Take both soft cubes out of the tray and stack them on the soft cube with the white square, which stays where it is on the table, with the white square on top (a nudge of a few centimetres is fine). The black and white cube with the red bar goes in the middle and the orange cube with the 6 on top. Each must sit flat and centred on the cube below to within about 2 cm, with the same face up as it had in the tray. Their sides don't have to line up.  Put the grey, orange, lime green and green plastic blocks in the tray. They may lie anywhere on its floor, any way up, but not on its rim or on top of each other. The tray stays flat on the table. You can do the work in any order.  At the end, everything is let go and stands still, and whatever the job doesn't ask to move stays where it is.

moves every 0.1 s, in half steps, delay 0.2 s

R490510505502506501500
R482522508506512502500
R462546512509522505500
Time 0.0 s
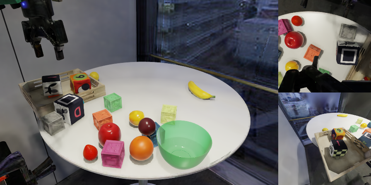C529 R435550382505600492413508549088e365459290

R443564516512528507500
R442594513513528505486
R450616509511526504486
R465634502508518501488
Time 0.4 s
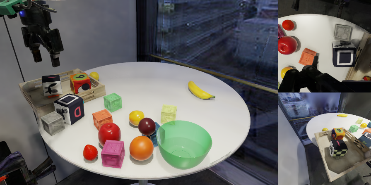C529 R431556384501600495418504557087e365459290

R479644499506512502500
R489640500504508501500
R493632502502506501500
R493604502
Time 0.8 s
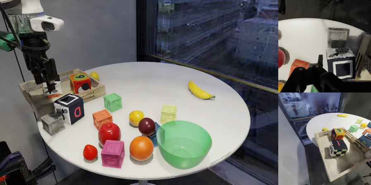C529 R425578384501600499423501563074e368458295

R492582499
R496548501
R497522503
R500506506
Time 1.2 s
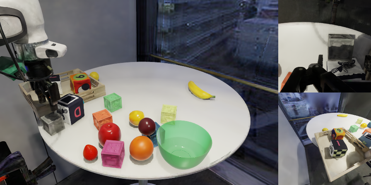C529 R424592383500600498423501564074e374456302

R500498506
R500498506
R501498504
R499498504
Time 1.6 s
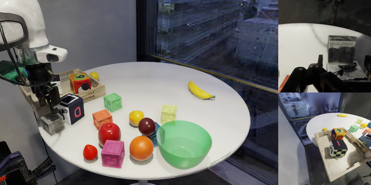C529 R424593383500600498423501564074e375456304

hold
hold
hold
hold
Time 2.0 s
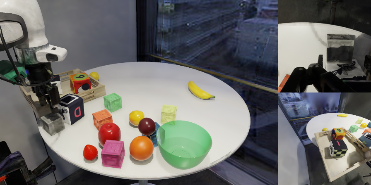C529 R424593384500600499424501565074e375456304

R501498496
R501498496
R503498497
hold
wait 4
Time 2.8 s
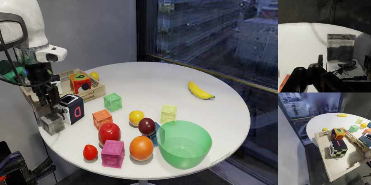C529 R424593383500600500424500565074e375456304

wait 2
R501526503
R504550508
R504572508
R502584505
R501574504
R501560503
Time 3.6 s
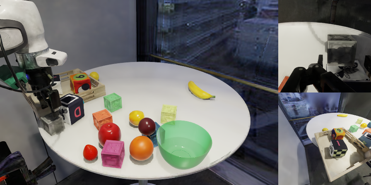C529 R424599383501600501424500565074e378456308

R501540503
R501526503
R503516503498500499460
R503512503498500499460
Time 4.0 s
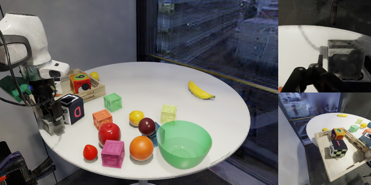C529 R424606383500600500424500565074e383456314

R504510501498500499460
R504510501498500499460
R502510501498500499460
R501510503498500499460
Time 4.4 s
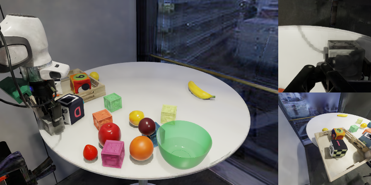C529 R424606383500600501424500565048e383456315

R501510503498500499460
R501510503498500499460
R501510503
R501510503
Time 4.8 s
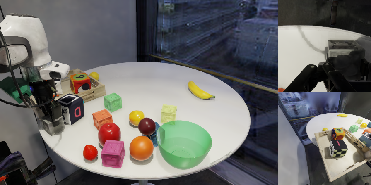C529 R424606383500600501424500565048e382456313

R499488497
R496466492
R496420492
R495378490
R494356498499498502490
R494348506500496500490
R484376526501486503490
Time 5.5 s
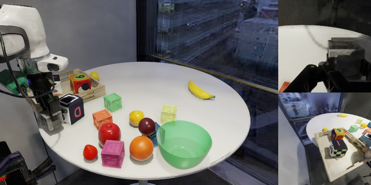C529 R425595382501600499425501566048e376457305

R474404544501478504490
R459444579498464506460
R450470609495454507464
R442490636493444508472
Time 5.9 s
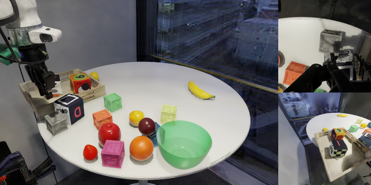C529 R424579386503600502421502561032e368458295

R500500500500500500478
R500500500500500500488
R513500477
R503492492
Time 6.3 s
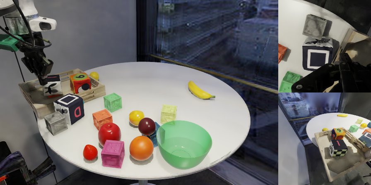C529 R419576396503600502413501549000e370457298

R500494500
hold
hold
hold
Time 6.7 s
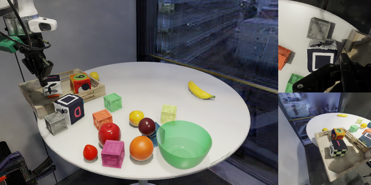C529 R419575395504600503413502550000e369457297

hold
R506506494500504500540
R515510488499510502540
R529526468497524503540
R540542453497534503540
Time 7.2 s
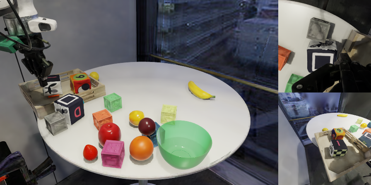C529 R419576395504600503413501550007e369457297

R544566448497538503540
R544584448497538503540
R533584457497530503537
R521578465497522503529
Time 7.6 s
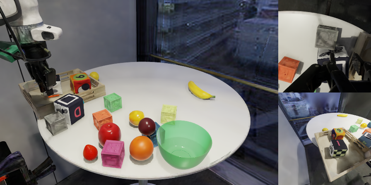C529 R424583388502600502423500563046e371457298

R513552481497514503520
R509528493497510501511
R508512501497508501500
R508504503500506500500
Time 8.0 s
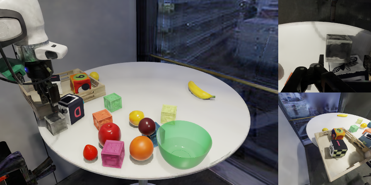C529 R426592383501600501427500569075e373456302

R509502503
R509502503
R508502503
R506502502
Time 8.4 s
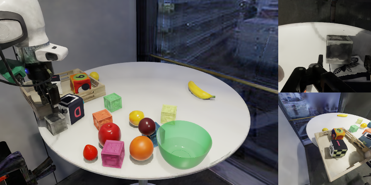C529 R426592383501600501428500570074e374456303

R503502503
R502500505
R501500504
hold
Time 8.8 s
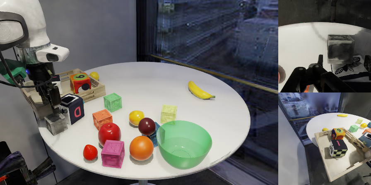C529 R427592383501600501429500571074e374456303

hold
hold
hold
hold
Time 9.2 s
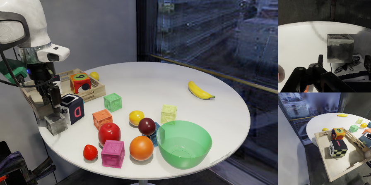C529 R427592383501600501429500571074e375456305

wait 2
R503524503
R504548508498502499500
R502570505
R499582502
R499572497
R498556495
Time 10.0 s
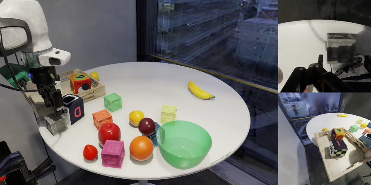C529 R427599385502600500430501571074e379456309

R498534493
R496518494
R498508495503500499460
R498504495503500499460
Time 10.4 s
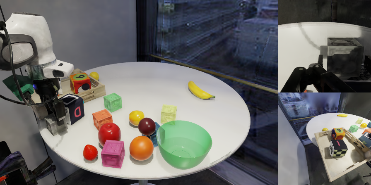C529 R427606384500600499430501571074e385457316

R496502492501500498460
R497502490500500500460
R497502490500500500460
R495502490500500500460
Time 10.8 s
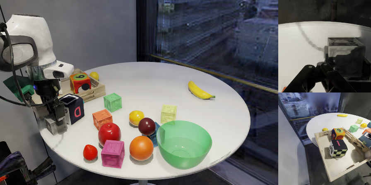C529 R427606385501600500430500571051e385457316

R495502490500500500460
R495502490500500500460
R495502490
R495502490
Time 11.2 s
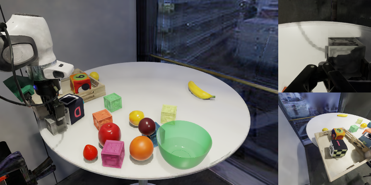C529 R427606385501600500430500571048e384457316

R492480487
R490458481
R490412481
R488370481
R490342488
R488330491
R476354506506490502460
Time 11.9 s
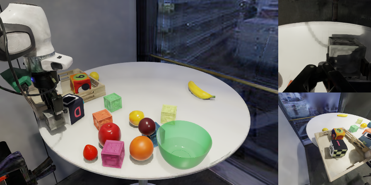C529 R428594384502600498430503572044e377457307

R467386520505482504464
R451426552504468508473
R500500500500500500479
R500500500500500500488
